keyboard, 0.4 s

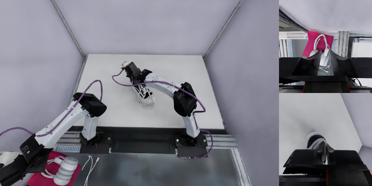R -20 715 528, -16 68 71, 67 -45 58, 9. L -486 671 -2, -70 71 -1, -1 0 100, 36. Camera 851, -1 87 49, 100 1 0

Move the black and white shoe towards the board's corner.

R> d1 f24 w3 i1 e4 l1 x9 L> d8 f19 s9 k2 e5 l4 z18
